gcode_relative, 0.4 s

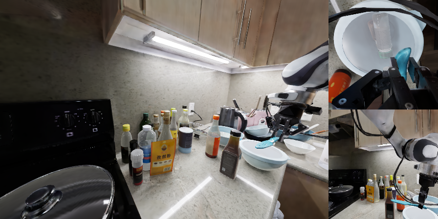R 458 -305 176, 10 20 -98, -97 22 -6, 22. Camera 378 394 393, 81 -54 -21, -55 -84 3

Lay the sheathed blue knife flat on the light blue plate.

G91 G1 X7.9 Y-33.9 Z-16.9 A0.2 B-0.3 C-1.1 S0.0
